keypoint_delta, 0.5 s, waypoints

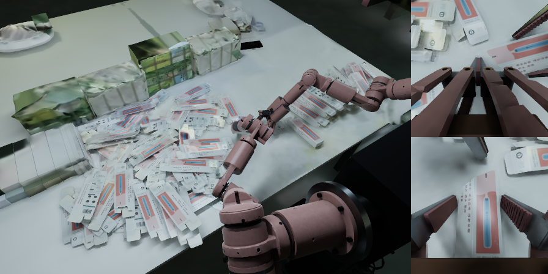R 248 952 837, -52 85 -8, -19 -2 98, 74. L 159 942 820, 4 82 57, 100 0 -7, 0. Camera 962, 0 77 64, 100 0 0

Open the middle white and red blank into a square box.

R503496491494505526498493504 L501500500498501499498501499
